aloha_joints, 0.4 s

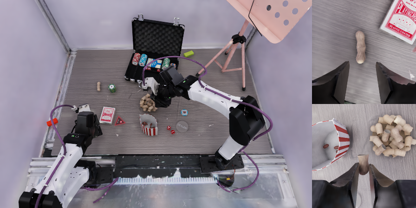R joints 36 94 71 -33 -25 -31, 285 -27 139, 15 64 -75, 97 -26 -2, 18. L joints -12 47 22 -27 -17 -19, 212 297 62, 63 16 -76, 23 -97 -1, 44. Camera -154 18 955, 47 -4 -88, -10 -99 0
[-0.213, 0.822, 0.380, -0.466, -0.294, -0.338, 0.50, 0.623, 1.638, 1.239, -0.579, -0.440, -0.536, 0.20]

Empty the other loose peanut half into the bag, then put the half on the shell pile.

[-0.213, 0.822, 0.380, -0.466, -0.294, -0.338, 0.50, 0.560, 1.835, 1.350, -0.457, -0.392, -0.477, 0.17]
